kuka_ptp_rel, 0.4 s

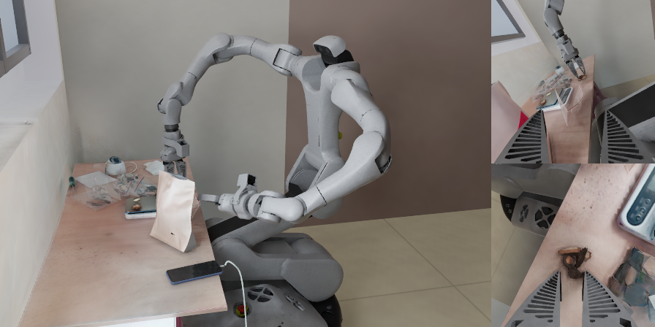R joints 31 -51 -150 -94 27 -7 50, 223 -321 16, -3 5 -100, 96 29 -1, 40. L joints 57 74 60 -90 -33 -43 -41, 196 106 118, 22 -92 -32, -89 -5 -46, 103. Base. Camera 664 1619 834, -34 -88 -34, -93 36 0

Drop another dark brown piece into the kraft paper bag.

R: PTP_REL {A1 0.11, A2 0.06, A3 -0.22, A4 -0.40, A5 -0.20, A6 -0.41, A7 -0.28}
R: GRIP(29.3)
L: GRIP(104.1)
